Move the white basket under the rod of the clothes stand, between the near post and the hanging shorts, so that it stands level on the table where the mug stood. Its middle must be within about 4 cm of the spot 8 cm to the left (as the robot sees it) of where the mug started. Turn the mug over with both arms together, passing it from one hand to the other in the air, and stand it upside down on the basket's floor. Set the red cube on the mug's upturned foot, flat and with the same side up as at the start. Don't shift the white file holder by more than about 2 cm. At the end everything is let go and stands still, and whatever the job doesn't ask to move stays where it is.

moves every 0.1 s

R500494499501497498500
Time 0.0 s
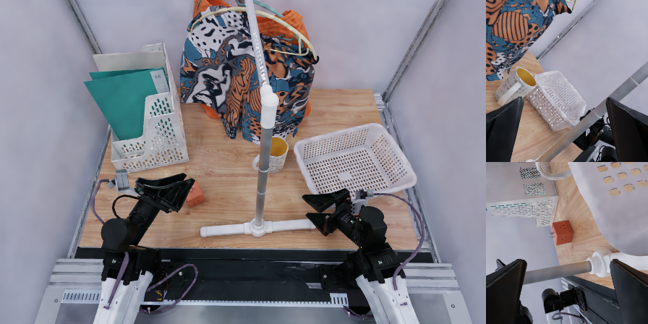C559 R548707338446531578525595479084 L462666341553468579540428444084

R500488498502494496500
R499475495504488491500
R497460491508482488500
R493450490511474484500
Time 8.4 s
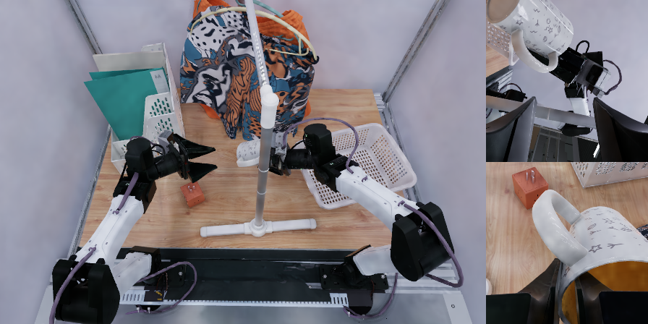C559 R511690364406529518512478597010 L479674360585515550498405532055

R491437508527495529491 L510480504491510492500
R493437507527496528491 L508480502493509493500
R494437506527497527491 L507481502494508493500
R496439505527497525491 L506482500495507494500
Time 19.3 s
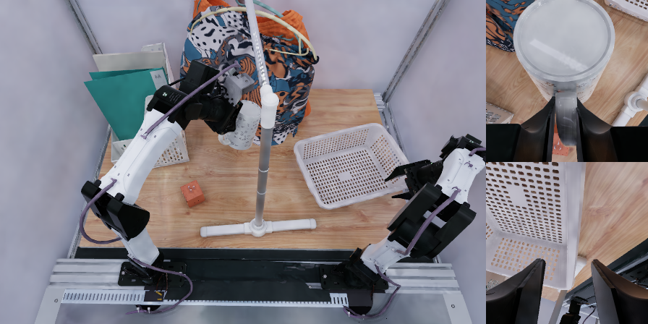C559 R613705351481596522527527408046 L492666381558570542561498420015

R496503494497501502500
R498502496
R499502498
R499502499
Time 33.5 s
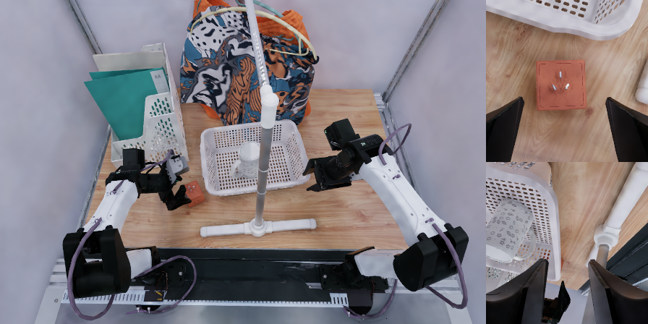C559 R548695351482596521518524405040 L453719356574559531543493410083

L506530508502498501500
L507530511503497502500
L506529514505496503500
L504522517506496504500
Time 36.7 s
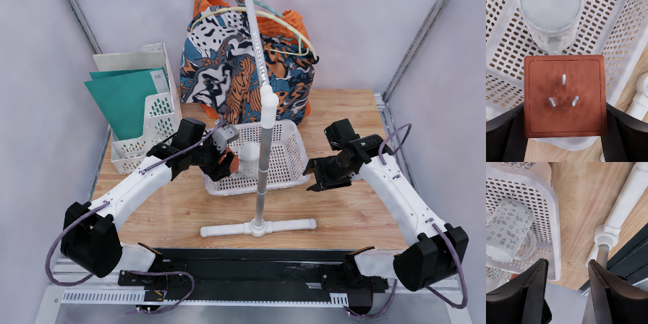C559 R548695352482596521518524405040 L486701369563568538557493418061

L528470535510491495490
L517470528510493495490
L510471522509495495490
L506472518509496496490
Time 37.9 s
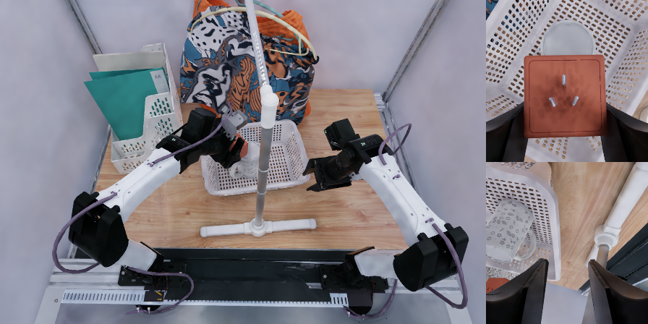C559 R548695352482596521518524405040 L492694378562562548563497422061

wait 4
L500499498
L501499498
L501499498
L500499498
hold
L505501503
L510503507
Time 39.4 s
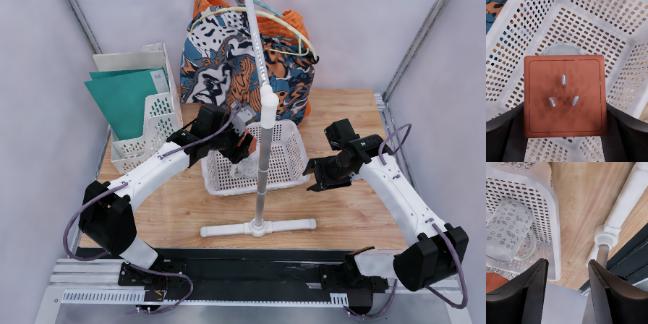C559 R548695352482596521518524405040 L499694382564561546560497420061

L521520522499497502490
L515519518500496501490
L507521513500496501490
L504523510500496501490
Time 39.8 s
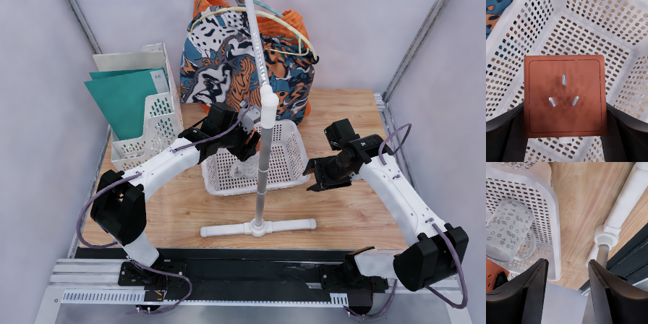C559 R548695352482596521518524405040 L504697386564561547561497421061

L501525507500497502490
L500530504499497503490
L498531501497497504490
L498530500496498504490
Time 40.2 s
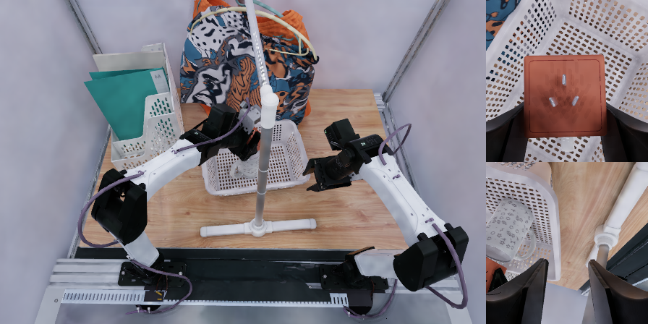C559 R548695352482596521518524405040 L505698388565558549561498421061

L497526500496498504524
L497525500496498504524
L497525500496498504522
L495527498495498505500
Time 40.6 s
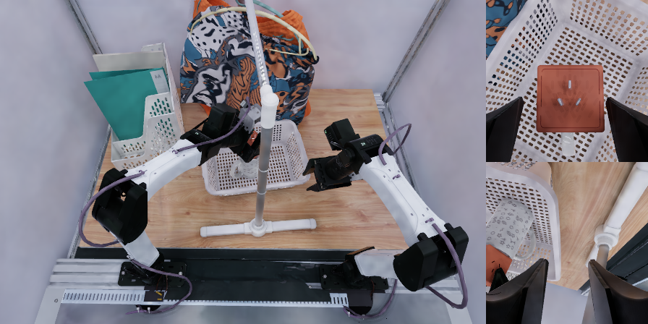C559 R548695352482596521518524405040 L506698389566556550561499421083

L495528497494498505500
L494525496495498505500
L496515497496498503500
L497499497
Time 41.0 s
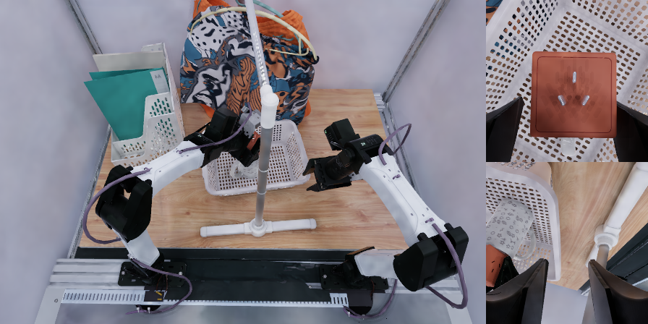C559 R548695352482596521518524405040 L504705388562561549563498422083

L498486498
L498471497
L497455497
L495436496
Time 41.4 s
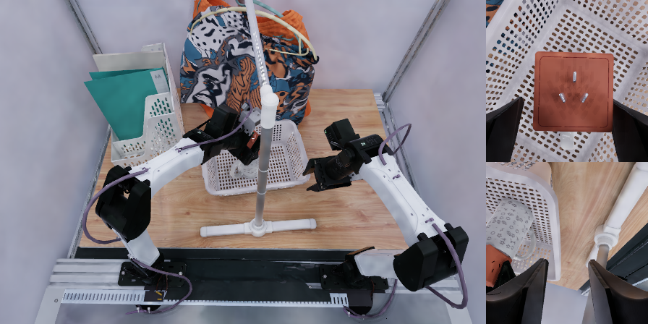C559 R548695352482596521518524405040 L504701388561563548563497423083

L491428492
L477434479
L465442468
L459456462
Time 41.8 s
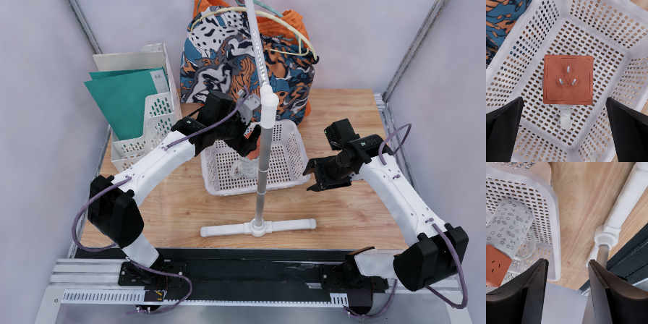C559 R548695352482596521518524405040 L502686385562562549563498423083

L457464464
L463477470
L470490473498503502500
L481499480497504502500
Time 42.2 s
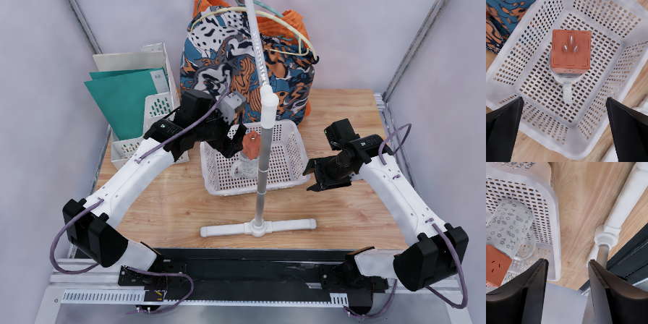C559 R548695352482596521518524405040 L492675378562559551565498424083

L489501486498504502500
L493499490499503501500
L494498492
L495497493
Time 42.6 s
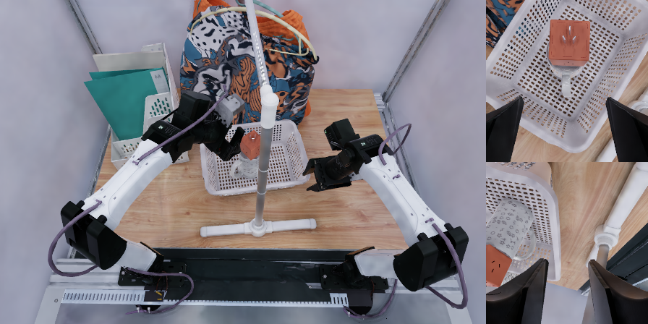C559 R548695352482596521518524405040 L490677376562561549564497423083

L495496493
L496494494
L497495496
L498498498
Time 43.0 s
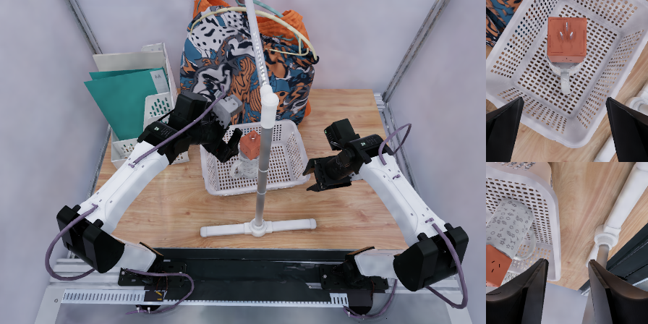C559 R548695352482596521518524405040 L489675374563561549563498422083

hold
hold
hold
hold
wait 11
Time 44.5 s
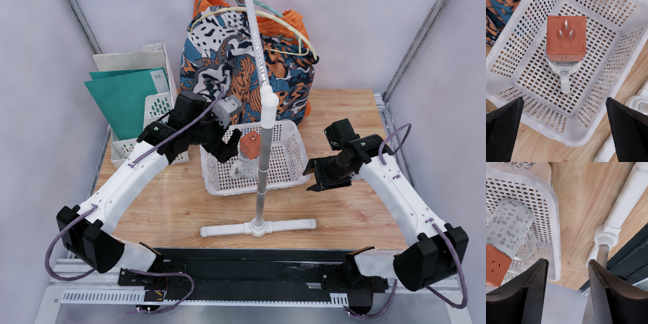C559 R548695352482596521518524405040 L489675374563561548562498422083

hold
hold
hold
hold
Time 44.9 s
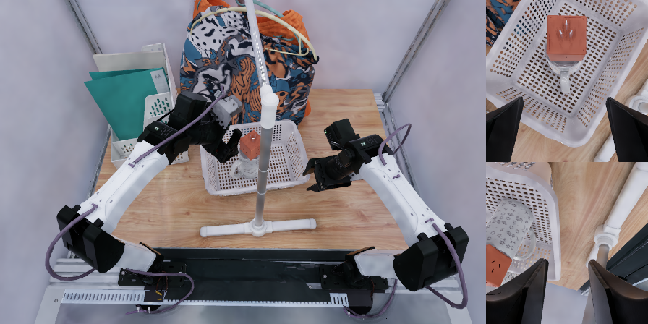C559 R548695352482596521518524405040 L489676374563561548562498422083

hold
hold
hold
hold
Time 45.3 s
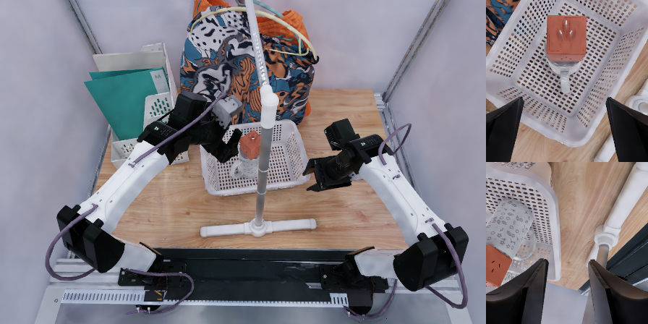C559 R548695352482596521518524405040 L489676374563561548562498422083

hold
hold
hold
hold
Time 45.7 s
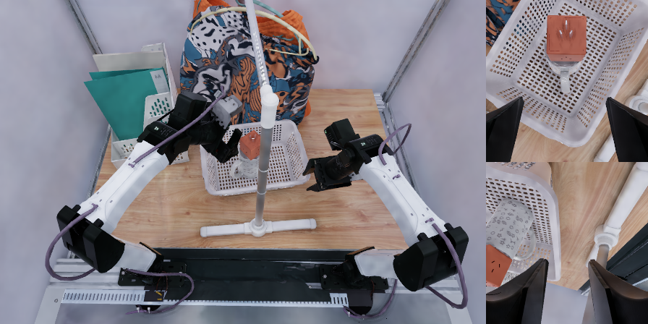C559 R548695352482596521518524405040 L489676374563561548562498422083

done
